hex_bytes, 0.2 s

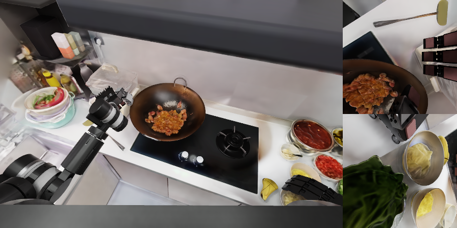R 629 864 98, -89 45 2, 16 28 94, 114, tips -35 86 166, 58 207 224, 54 234 200, 55 254 168. L -260 704 622, 50 24 83, 69 -69 -22, 62, tips -23 -98 158, -19 -162 173, -27 -182 148, -26 -201 120. Base. Camera 937, 0 79 62, 100 0 0

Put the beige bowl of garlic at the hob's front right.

78E83383F80080080001980080080085A81680F85D81980E84D81680B8008008008008008007EF800800800800800800800800800800800800800800800
